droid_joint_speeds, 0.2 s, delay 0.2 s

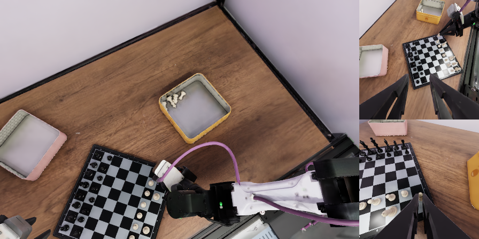R joints 63 92 35 13 30 25, 241 -15 55, 72 32 -62, 42 -91 2, 7. L joints 18 78 69 -76 42 82, 260 269 206, 27 -61 -74, -91 -41 0, 38. Camera 152 -9 750, 29 -19 -94, -52 -86 2

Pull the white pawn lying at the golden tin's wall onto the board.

[0.01, 0.11, -0.03, 0.12, 0.02, 0.03, 0.98, 0.00, 0.00, 0.00, 0.00, 0.00, 0.00, 0.54]
